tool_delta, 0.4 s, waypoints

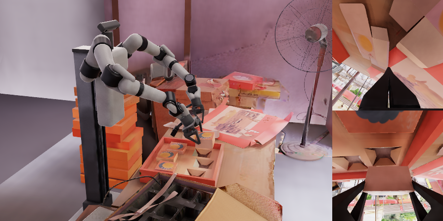R 162 716 1574, 57 82 -9, 25 -6 97, 80. L 202 757 1895, 26 88 -40, 12 38 92, 0. Camera 824, 0 34 94, 100 0 0

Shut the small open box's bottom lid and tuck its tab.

R507495508500500500497 L500500500
